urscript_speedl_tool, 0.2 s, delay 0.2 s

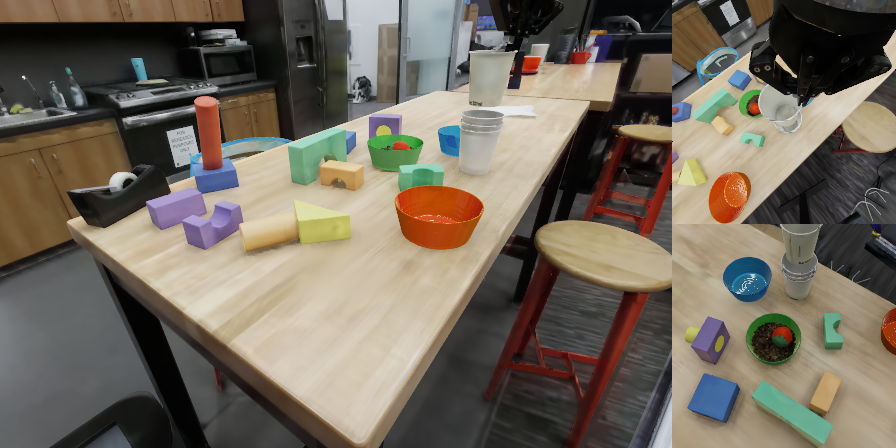R 309 47 677, -14 99 -4, 97 15 19, 3. Camera 262, -2 49 87, 100 4 0

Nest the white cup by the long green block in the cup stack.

speedl(in_tool([-0.003, 0.010, 0.070, 0.00, 0.00, 0.00]), a=5)
rq_move(248)
